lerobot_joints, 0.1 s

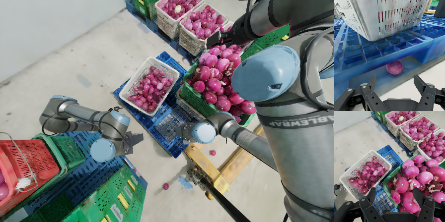R joints -72 -54 -112 -78 84 14, 371 -324 1056, 47 1 -88, 3 -100 0, 88. L joints -26 -189 -82 -50 59 161, 371 417 130, 16 -84 -52, -99 -17 -4, 88. Camera 56 -33 1381, 19 -9 -98, -15 -99 7
{"right_j1.pos": -72.4, "right_j2.pos": -54.0, "right_j3.pos": -111.8, "right_j4.pos": -78.4, "right_j5.pos": 83.7, "right_j6.pos": 14.1, "right_grip.pos": 100, "left_j1.pos": -25.8, "left_j2.pos": -189.2, "left_j3.pos": -81.8, "left_j4.pos": -50.1, "left_j5.pos": 59.0, "left_j6.pos": 160.5, "left_grip.pos": 100}

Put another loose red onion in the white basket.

{"right_j1.pos": -72.4, "right_j2.pos": -54.0, "right_j3.pos": -111.8, "right_j4.pos": -78.4, "right_j5.pos": 83.7, "right_j6.pos": 14.1, "right_grip.pos": 100, "left_j1.pos": -24.0, "left_j2.pos": -196.4, "left_j3.pos": -76.9, "left_j4.pos": -50.8, "left_j5.pos": 56.7, "left_j6.pos": 159.2, "left_grip.pos": 100}
